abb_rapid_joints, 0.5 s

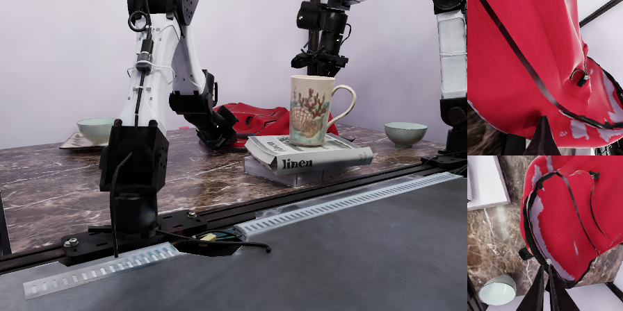R joints 30 99 92 -72 -3 -64, 316 -230 165, 13 13 -98, 99 1 13, 9. L joints -39 124 66 25 20 -45, 383 9 34, 38 -77 -51, -28 -62 73, 0. Camera -552 563 269, 83 -49 -25, -51 -86 -1
T_ROB_R: MoveAbsJ [30.1,99.2,91.6,-71.7,-2.5,-64.1], vmax, fine, tool0;
T_ROB_R: g_MoveTo 9.2;
T_ROB_L: MoveAbsJ [-39.4,124.4,66.2,25.4,20.4,-45.3], vmax, fine, tool0;
T_ROB_L: g_MoveTo 0.0;

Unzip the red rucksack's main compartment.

T_ROB_R: MoveAbsJ [33.5,98.2,89.6,-69.3,-3.2,-57.7], vmax, fine, tool0;
T_ROB_R: g_MoveTo 0.0;
T_ROB_L: MoveAbsJ [-39.5,125.2,65.6,25.0,20.5,-45.6], vmax, fine, tool0;
